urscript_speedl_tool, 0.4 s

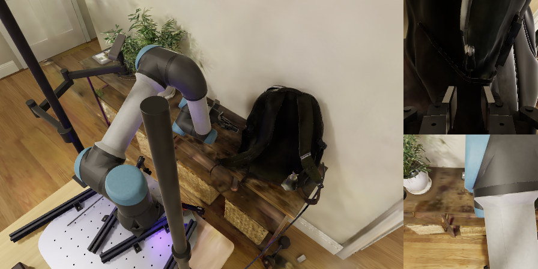R 164 934 836, 88 40 -27, -5 -48 -88, 23. Camera 1378, 0 76 65, 100 0 0

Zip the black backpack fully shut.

speedl(in_tool([-0.001, 0.003, 0.039, 0.02, -0.02, 0.02]), a=5)
rq_move(186)
